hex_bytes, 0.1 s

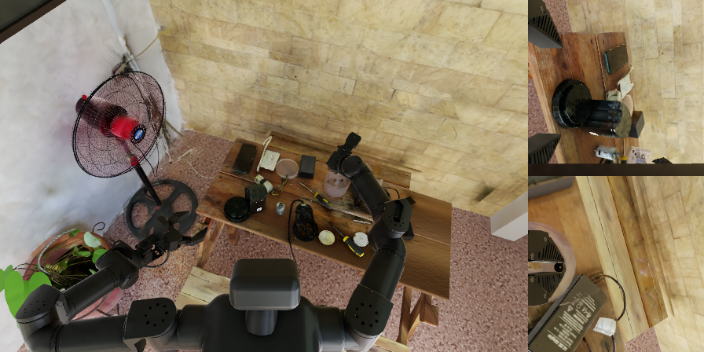R 368 1127 774, 29 88 37, 78 1 -62, 11. L -247 1105 521, 58 42 70, 77 0 -64, 99. Camera 1244, 1 83 55, 100 -1 0

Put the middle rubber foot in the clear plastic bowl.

8017EE80D80B8137E6FFF800800800800800800178
